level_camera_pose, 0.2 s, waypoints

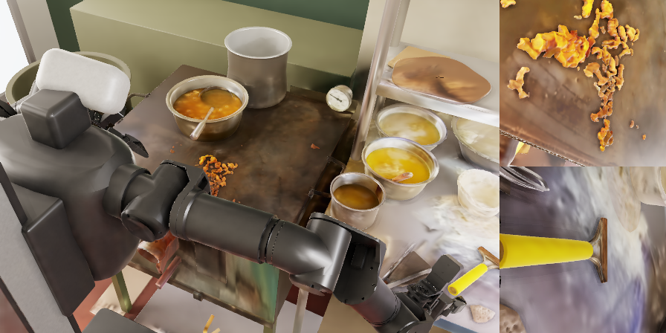R 530 1004 634, 70 53 49, 57 0 -82, 40. L -288 933 997, 70 71 3, 4 0 -100, 92. Camera 1006, 1 68 74, 100 -2 0
R632751408570553549557500418040 L428733499570571503504500400092

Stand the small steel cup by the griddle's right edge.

R631749408569553548557500418041
